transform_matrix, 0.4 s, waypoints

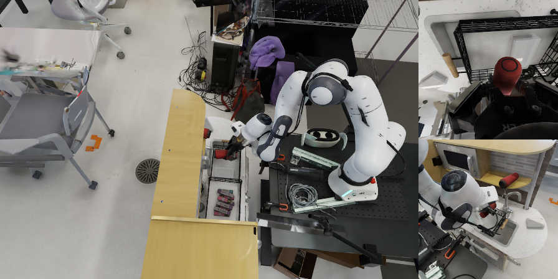R 570 -111 141, 44 11 -89, -3 99 11, 46. Camera 572 594 1469, 6 -51 -86, -99 -12 0
matrix: -0.898 -0.027 0.438 0.570 0.024 0.994 0.109 -0.111 -0.438 0.109 -0.892 0.141; gripper: 0.046

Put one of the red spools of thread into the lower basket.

matrix: -0.906 -0.025 0.422 0.566 0.024 0.994 0.110 -0.109 -0.422 0.110 -0.900 0.074; gripper: 0.005
